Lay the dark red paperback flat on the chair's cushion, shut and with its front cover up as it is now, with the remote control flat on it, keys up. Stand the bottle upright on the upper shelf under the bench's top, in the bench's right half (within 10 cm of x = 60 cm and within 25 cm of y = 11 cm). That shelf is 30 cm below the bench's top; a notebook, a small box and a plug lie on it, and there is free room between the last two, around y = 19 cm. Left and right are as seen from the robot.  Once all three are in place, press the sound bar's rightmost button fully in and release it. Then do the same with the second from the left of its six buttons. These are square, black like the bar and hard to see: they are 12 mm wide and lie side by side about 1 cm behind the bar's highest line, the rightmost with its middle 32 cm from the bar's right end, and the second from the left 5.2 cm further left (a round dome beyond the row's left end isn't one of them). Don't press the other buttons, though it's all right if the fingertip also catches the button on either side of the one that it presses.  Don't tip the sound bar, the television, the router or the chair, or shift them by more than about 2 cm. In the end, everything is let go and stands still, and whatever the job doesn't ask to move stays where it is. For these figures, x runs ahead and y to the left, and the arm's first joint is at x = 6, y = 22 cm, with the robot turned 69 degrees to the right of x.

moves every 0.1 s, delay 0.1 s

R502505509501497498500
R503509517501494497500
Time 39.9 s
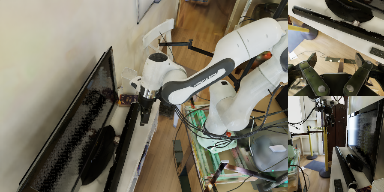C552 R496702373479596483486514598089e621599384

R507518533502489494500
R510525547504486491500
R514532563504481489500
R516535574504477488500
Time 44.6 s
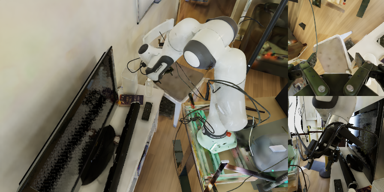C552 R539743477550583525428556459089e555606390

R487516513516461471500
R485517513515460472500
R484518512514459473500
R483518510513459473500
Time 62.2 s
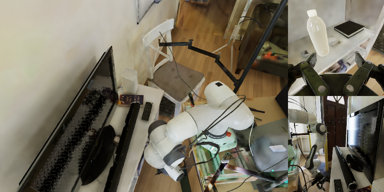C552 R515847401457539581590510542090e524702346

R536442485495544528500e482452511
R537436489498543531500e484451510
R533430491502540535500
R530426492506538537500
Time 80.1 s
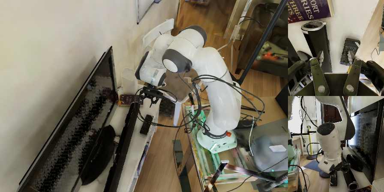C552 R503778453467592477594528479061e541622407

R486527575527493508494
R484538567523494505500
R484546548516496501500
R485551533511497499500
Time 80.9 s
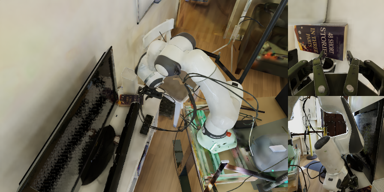C552 R496793474459591499591541496055e534637415

R498511512503501498500
R499508511503502499500
R499507510
R500507508
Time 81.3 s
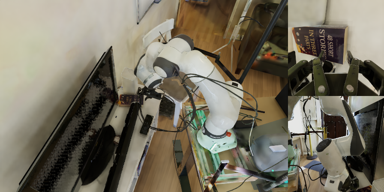C552 R496794475459591501591541496055e533639416

R500507507
R500506505
R500504503
R500502501
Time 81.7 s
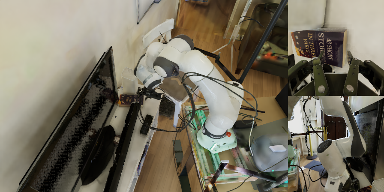C552 R496796477460592502592540496055e533640417

hold
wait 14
R499504499
R498510500
R497514500
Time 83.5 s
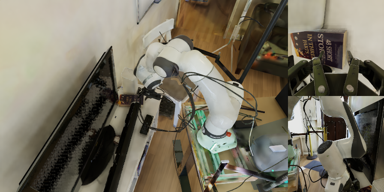C552 R496796477460592503591540496055e533641417

R496518500
R496520501
R495521502
R495518503
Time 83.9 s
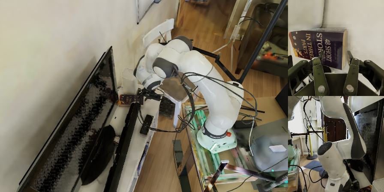C552 R495798476460592502592540496055e533642418

R495517503
R495516503
R496517503
R496517503
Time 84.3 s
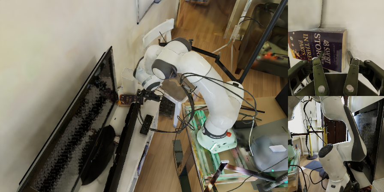C552 R495801476460592502592540496055e532644418

R496515503
R497513504
R497511504
R497510504
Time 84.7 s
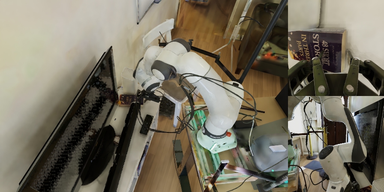C552 R494802476460592502592540496055e531646418

R497510504
R497510503
R498510503
R499510502
R499510502
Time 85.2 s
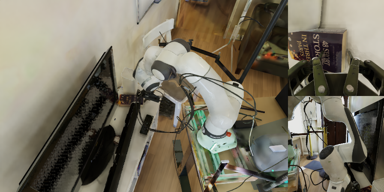C552 R494802477460592502591540496055e531646418

R499510502
R509510499
R518510496
R529510492
R540510488498501499500
R549510485498501498500
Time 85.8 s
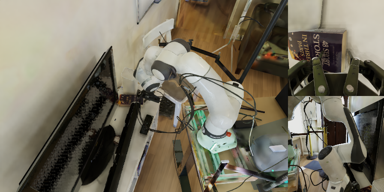C552 R495802477458591504591542496055e532645419

R555510483497502497500
R556510482497502497500
R555507482497501497500e508491505
R561507480497502497500
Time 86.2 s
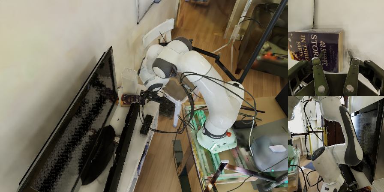C552 R502802476458590506590543494055e533644420

R559508480497502497500
R554506481497502497500
R549505481497501497500
R541507483497500497500
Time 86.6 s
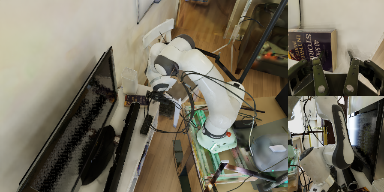C552 R513802474459591507590542492055e535641421

R537507484497500498500
R534507484497501498500
R533506485497501498500
R532505485497501498500
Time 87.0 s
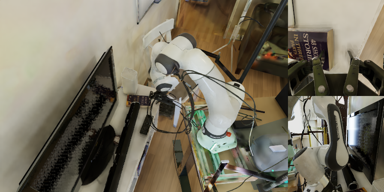C552 R518802473459591507590542491055e537640422

R529506486498500498500
R528508487498500498500
R528508487498500498500
R529508487497500497500
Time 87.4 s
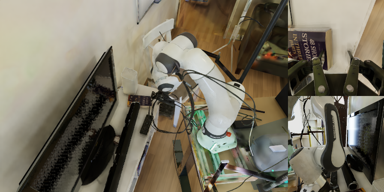C552 R521802472458591507590542490055e537640422

R529509487497501497500
R527509487497500497500
R525508488498500497500
R524508488498500497500
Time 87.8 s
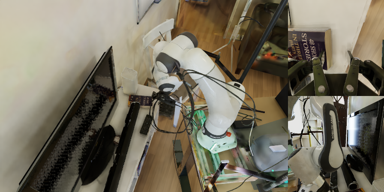C552 R522802472458591507590542490055e538639422

R524507488498500497500
R500500500500500500500
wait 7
R500491500
R500483500
R493472501500500500487
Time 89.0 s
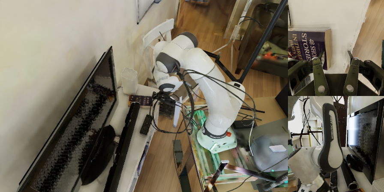C552 R522801473458591507590542490054e538638422

R486462501500500500487
R467460501499499502478
R451462499498499503487
R435470499497499504476
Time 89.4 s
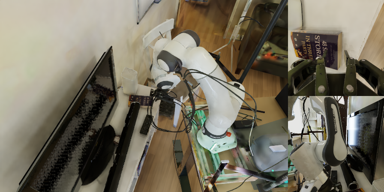C552 R511792475455589508589546492031e538635419

R425478501497499505486
R420488502498500505476
R420496504498500504483
R422507506498500503486
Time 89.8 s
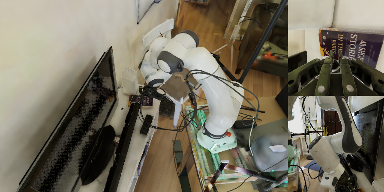C552 R485786476447585506585553493005e536636416

R424516508498500503495
R435527509498501502500
R445534510499501501500
R464538509
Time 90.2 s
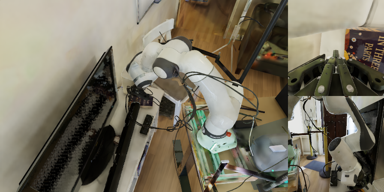C552 R466789477443582505582557494000e531643416

R477539508
R488535507
R493529507
R496518506
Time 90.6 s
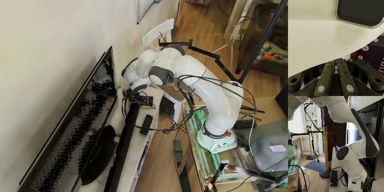C552 R461800477444583504583556495000e527653417

R496508506499503499500
R503502505499503500500
R509498504499503500500
R518498503
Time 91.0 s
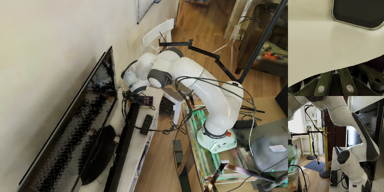C552 R461803478444583505583556494000e527657417

R526498502
R534497500
R540496498
R546496495
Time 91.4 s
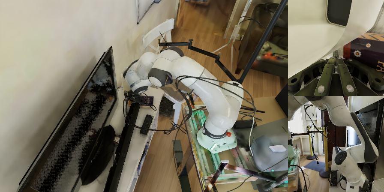C552 R466803479444583506583556493000e527655418

R548496493
R550496492
R550496491
R548496490
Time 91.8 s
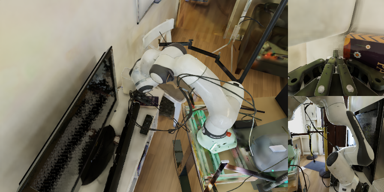C552 R477803479445583507583556493000e530652420

R546496490
R541496490
R537496490
R532496490
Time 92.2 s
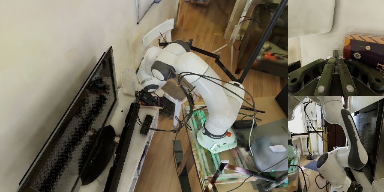C552 R487803478445583506583556493000e532649422

R527495491
R521495492
R516495493
R512495493
